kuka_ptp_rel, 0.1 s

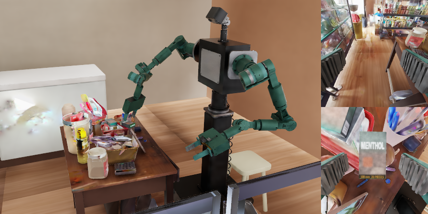R joints -38 81 41 -69 20 110 108, 494 -240 182, 21 -35 -91, -85 -53 0, 74. L joints 116 98 -91 -121 26 27 -23, 362 466 248, 94 -1 -35, -1 -100 2, 80. Camera 937 1617 948, -32 -88 -34, -94 34 0

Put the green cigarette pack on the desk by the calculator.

R: PTP_REL {A1 -0.10, A2 0.27, A3 -0.03, A4 0.82, A5 -0.28, A6 -0.65, A7 -0.11}
R: GRIP(73.3)
